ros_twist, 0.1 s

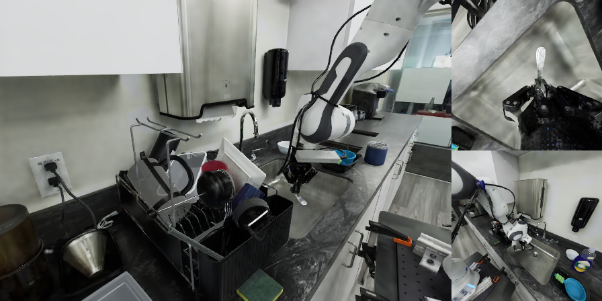R 451 -163 46, 4 5 -100, 77 64 7, 14. Camera 257 565 464, 54 -77 -35, -82 -57 0

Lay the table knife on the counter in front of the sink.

twist: {linear: {x: -0.107, y: -0.053, z: 0.029}, angular: {x: -0.02, y: 0.04, z: -0.57}}
gripper: {position: 0.000}
